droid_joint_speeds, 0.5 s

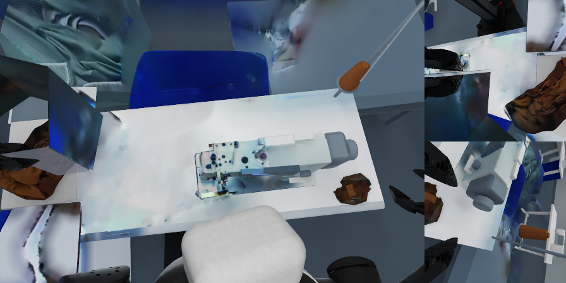R joints 18 -23 -66 -109 5 27 95, 278 -559 246, 72 38 -58, 48 -88 3, 92. L joints -12 128 -39 -90 -119 26 72, 331 497 396, 9 -43 -90, 99 11 5, 5. Camera 148 33 1091, 30 -1 -95, -3 -100 0

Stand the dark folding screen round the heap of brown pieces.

[0.00, 0.00, 0.00, 0.00, 0.00, 0.00, 0.00, 0.00, 0.07, -0.05, -0.09, 0.00, -0.10, 0.14, -0.16, 1.00]
